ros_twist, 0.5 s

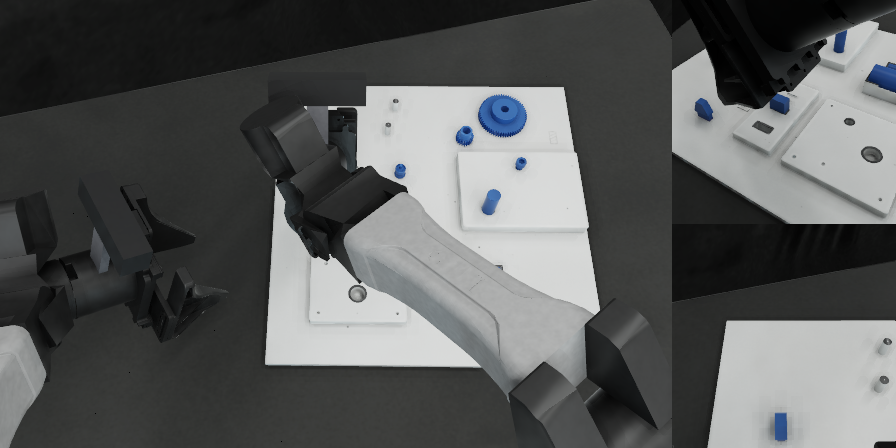R 564 -81 76, 78 -21 -58, -27 -96 -1, 28. L 471 76 90, 25 -88 -41, -96 -28 1, 73. Camera 169 6 763, 42 -11 -90, -27 -96 -1

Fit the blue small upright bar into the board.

right_twist: {linear: {x: 0.060, y: -0.010, z: -0.016}, angular: {x: 0.00, y: 0.00, z: 0.01}}
right_gripper: {position: 0.028}
left_twist: {linear: {x: 0.000, y: 0.000, z: 0.000}, angular: {x: 0.00, y: 0.00, z: 0.00}}
left_gripper: {position: 0.073}
